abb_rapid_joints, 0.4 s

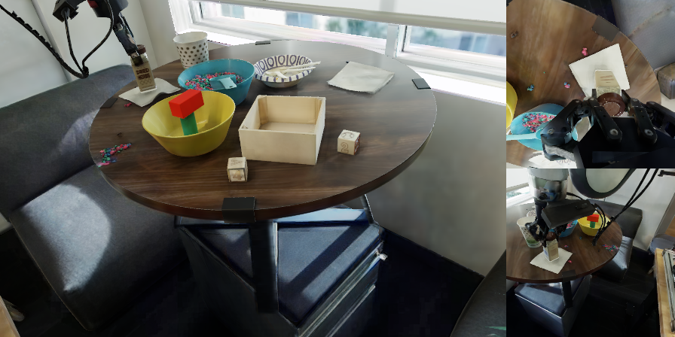R joints 21 15 3 -112 -13 135 55, 593 237 93, 16 -7 -99, 39 92 0, 44. Camera 227 -580 371, 51 61 -61, 71 -70 -11
MoveAbsJ [20.8,15.3,3.2,-112.2,-12.8,134.5,55.0], vmax, fine, tool0;
g_MoveTo 44.2;

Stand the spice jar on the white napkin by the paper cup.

MoveAbsJ [21.1,15.9,2.9,-112.2,-12.9,134.8,55.0], vmax, fine, tool0;
g_MoveTo 4.1;
